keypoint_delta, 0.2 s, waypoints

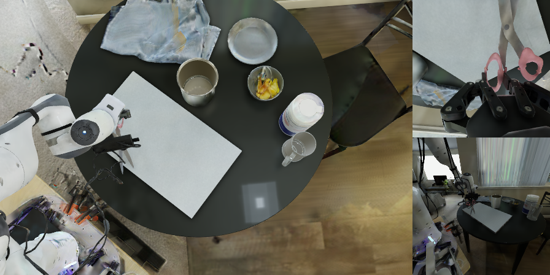R -320 1209 325, 0 92 39, -98 8 -19, 39. Camera 1327, 0 98 19, 100 0 0

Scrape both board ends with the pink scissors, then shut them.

R437479544447493513524488523
